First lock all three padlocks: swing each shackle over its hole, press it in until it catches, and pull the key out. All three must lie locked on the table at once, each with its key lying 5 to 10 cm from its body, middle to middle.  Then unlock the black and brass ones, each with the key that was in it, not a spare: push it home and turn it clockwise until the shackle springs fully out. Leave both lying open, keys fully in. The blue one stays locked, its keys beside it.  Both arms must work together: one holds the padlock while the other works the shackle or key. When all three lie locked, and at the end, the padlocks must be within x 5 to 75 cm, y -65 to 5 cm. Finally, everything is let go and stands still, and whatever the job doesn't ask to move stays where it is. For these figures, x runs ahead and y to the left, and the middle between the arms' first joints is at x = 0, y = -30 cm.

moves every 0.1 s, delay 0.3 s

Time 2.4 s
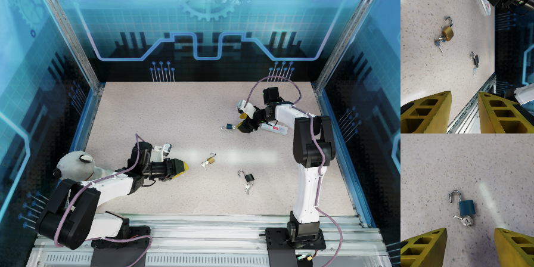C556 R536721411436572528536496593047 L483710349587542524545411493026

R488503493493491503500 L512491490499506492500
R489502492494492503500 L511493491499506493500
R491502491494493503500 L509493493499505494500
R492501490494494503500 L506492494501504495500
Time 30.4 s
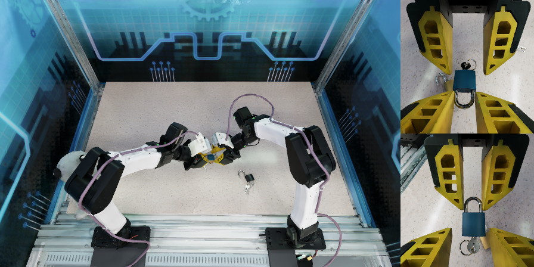C556 R506712362424560477474504597036 L501713362576562517524497403020

R507501505502501496500 L501498501
R505500505502500497500 L501498501
R503499504 L501498501
R501499502 L501498501
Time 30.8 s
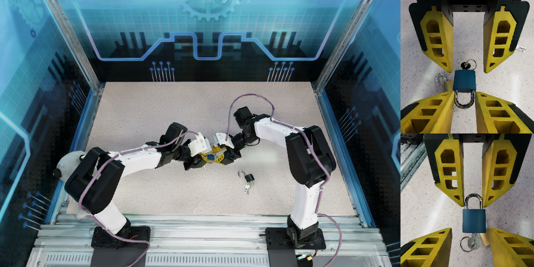C556 R507713362425562478475504597036 L501713362576562517524497403020

L501499501
hold
hold
hold
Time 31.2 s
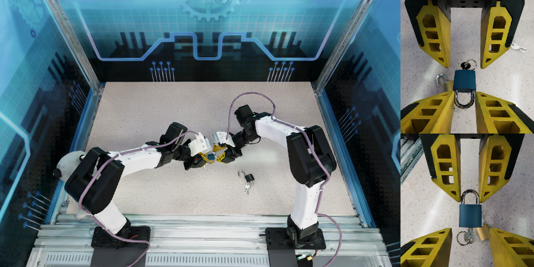C556 R508713363426564479475502597036 L501712363576562518524497403020

R500502500498501501500
R500502501496501502500
R500502500496501502500
R500502500496500502500
R498503498497500502500
R497503498497500503500
